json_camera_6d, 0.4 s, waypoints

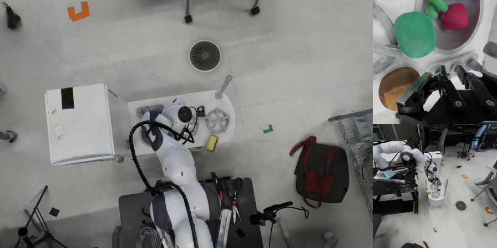R -146 -49 1389, -41 -2 91, -91 4 -41, 28. Camera 1439, -1 -10 -99
{"arm": {"position": [-0.146, -0.049, 1.389], "rotation": [0.028, 0.999, 0.038, -0.910, 0.042, -0.413], "gripper": 0.028}}

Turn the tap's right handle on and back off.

{"arm": {"position": [-0.133, -0.058, 1.395], "rotation": [0.089, 0.993, 0.083, -0.904, 0.115, -0.411], "gripper": 0.028}}
